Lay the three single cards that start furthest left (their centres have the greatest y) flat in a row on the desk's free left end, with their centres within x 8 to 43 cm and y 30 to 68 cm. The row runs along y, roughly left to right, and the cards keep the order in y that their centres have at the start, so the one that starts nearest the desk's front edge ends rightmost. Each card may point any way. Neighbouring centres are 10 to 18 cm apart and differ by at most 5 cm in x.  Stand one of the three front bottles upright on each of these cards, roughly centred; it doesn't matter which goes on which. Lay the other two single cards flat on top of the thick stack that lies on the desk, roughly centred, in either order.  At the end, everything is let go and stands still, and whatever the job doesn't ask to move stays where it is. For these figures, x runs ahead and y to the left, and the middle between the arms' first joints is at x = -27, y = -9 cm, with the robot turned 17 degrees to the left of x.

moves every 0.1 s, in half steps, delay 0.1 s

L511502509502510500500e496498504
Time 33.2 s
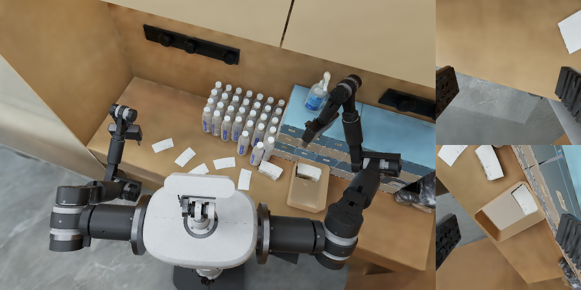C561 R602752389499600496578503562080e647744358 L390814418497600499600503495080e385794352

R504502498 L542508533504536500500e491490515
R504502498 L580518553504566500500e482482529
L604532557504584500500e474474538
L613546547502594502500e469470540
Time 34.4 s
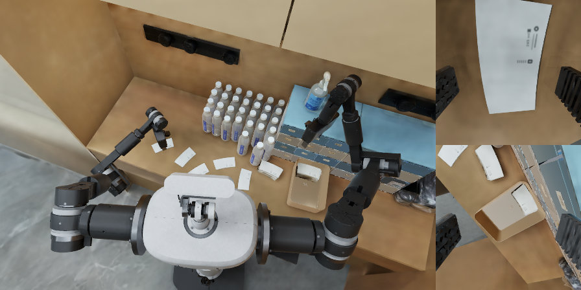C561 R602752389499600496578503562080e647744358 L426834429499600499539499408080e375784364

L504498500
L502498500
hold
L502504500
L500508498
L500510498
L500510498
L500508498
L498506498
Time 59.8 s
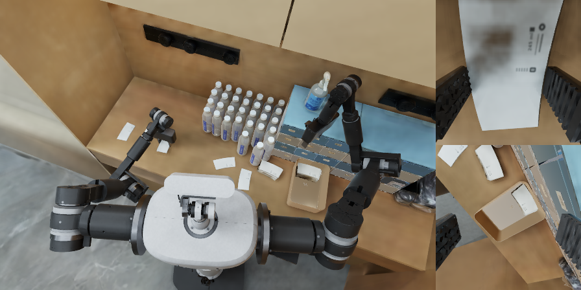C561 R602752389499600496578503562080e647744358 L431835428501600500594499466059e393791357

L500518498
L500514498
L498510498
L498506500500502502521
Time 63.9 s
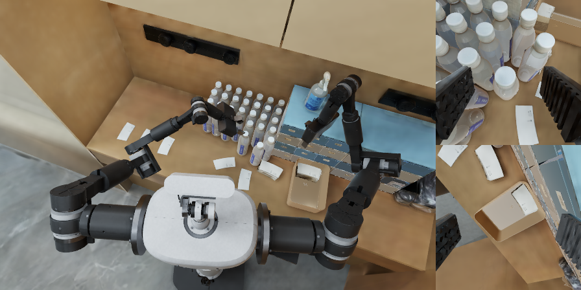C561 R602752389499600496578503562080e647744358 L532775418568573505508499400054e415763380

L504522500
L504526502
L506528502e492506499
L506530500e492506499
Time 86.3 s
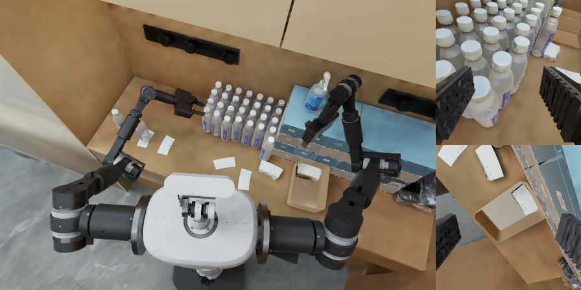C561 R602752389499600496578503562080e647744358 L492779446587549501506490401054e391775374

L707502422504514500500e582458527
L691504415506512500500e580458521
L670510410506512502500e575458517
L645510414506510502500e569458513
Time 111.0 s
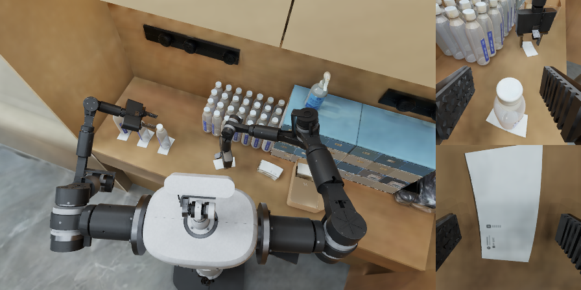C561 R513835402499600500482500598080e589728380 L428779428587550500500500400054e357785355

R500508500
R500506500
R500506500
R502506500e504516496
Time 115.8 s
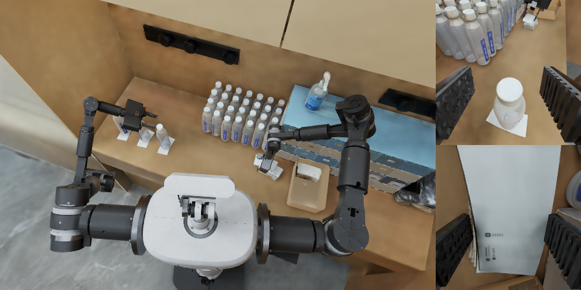C561 R568825395506598519539480590060e627696375 L428779428587550500500500400054e357785355

R533494478500510502490e521480487
R516496493e510490493
R504498500
hold
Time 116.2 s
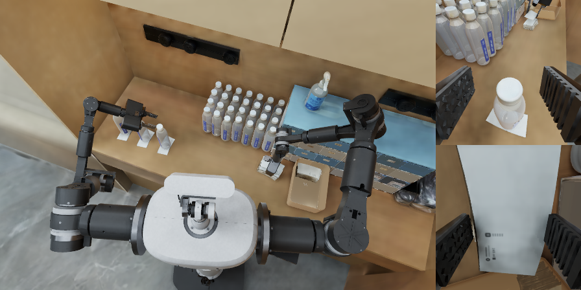C561 R575824391506598519545480587060e631692372 L428779428587550500500500400054e357785355

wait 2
R500512500
R500524500
R502530498
R500530498
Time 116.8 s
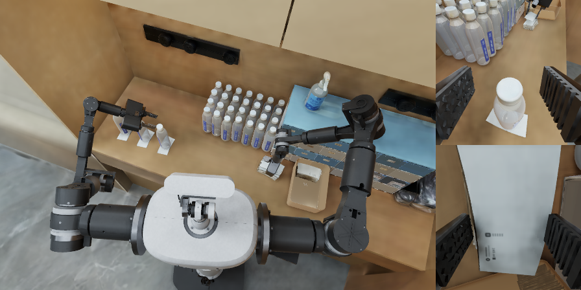C561 R575827391506598519545480587060e631694372 L428779428587550500500500400054e357785355

R500522498
R500514496
R500506498500500500521
R500502500500500500521
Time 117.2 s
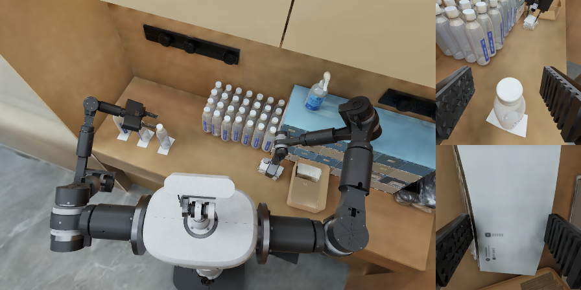C561 R575831391506598519545480587070e630697373 L428779428587550500500500400054e357785355

R500500500500500500510
hold
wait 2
R500488500
R500476500
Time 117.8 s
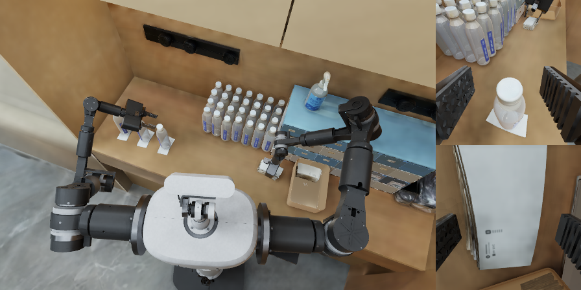C561 R575830391506598519545480587080e630697373 L428779428587550500500500400054e357785355

R500476502
R498476496
R495476490
R493474488
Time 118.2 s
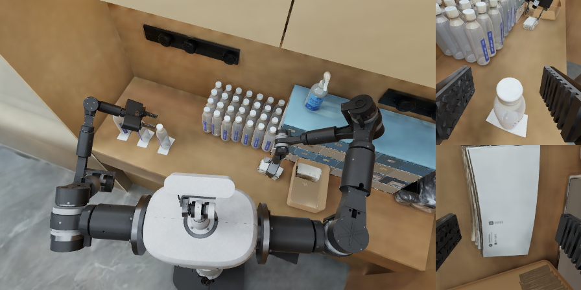C561 R575826390506598519545480587080e631694373 L428779428587550500500500400054e357785355

R493474488
R495474488
R495476486
R493474486
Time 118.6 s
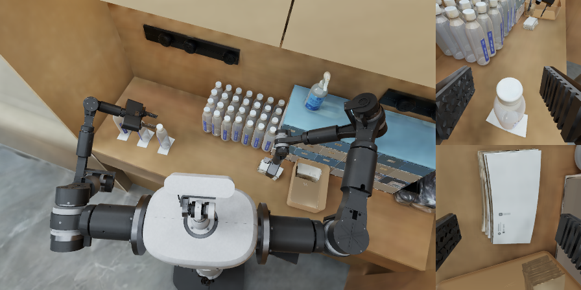C561 R574821387506598519545480587080e631690372 L428779428587550500500500400054e357785355

R493474488e492470497
R495482492e490476499
R500492498
hold
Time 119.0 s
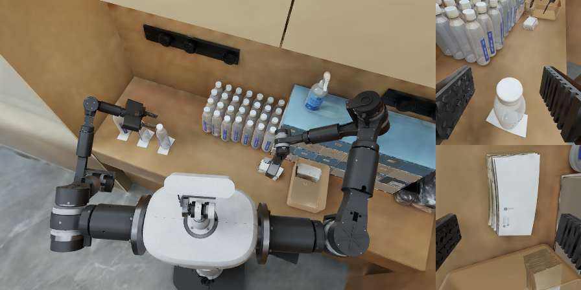C561 R573817385506598519545480587080e630685371 L428779428587550500500500400054e357785355

hold
hold
hold
hold
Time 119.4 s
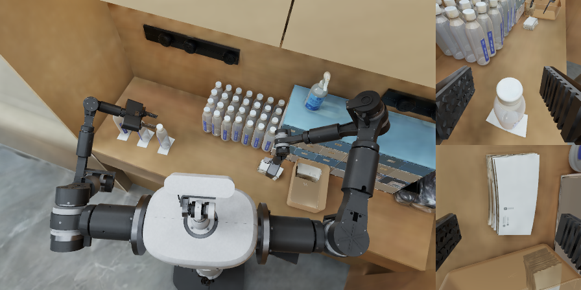C561 R573816385506598519545480587080e630685371 L428779428587550500500500400054e357785355

hold
hold
hold
hold
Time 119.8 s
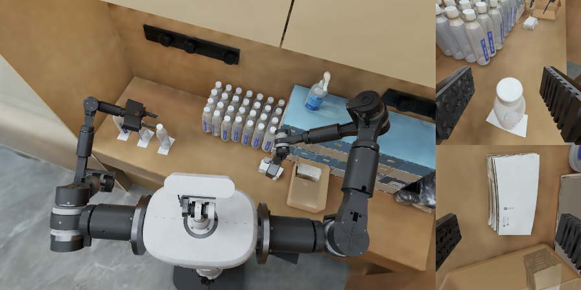C561 R573816385506598519545480587080e630685371 L428779428587550500500500400054e357785355

hold
hold
hold
hold
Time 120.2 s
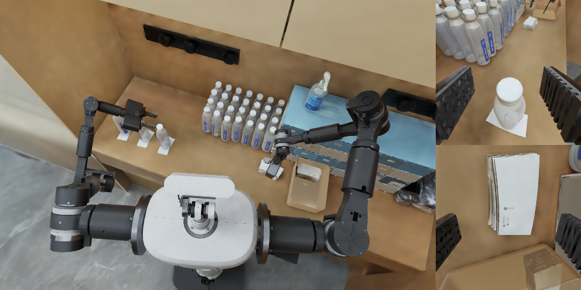C561 R573816385506598519545480587080e630685371 L428779428587550500500500400054e357785355

done
